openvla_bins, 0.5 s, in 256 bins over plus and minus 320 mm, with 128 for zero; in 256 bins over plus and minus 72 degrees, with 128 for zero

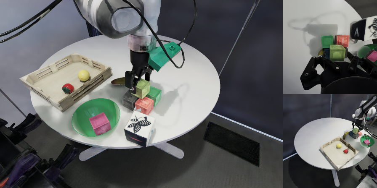R -2 -27 543, -1 72 70, -58 56 -59, 88. Camera 446, 1 -71 -70

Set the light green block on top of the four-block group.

128 109 110 128 128 128 255
